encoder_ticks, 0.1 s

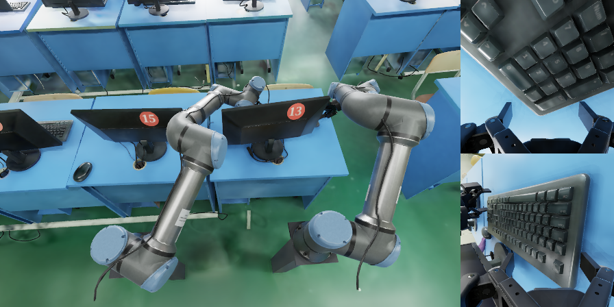R joints -111 -150 -66 -81 137 -39, 672 -542 45, -2 79 -61, 10 -61 -79, 88. L joints -119 -161 -41 -68 110 90, 735 -110 8, 17 30 -94, -86 51 0, 88. Camera -163 -34 1091, 51 -2 -86, -6 -100 -2
785,346,1303,1129,3611,1599,88,689,216,1584,1276,3302,3073,88

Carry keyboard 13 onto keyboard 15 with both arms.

787,340,1301,1138,3611,1602,88,688,207,1590,1279,3303,3071,88
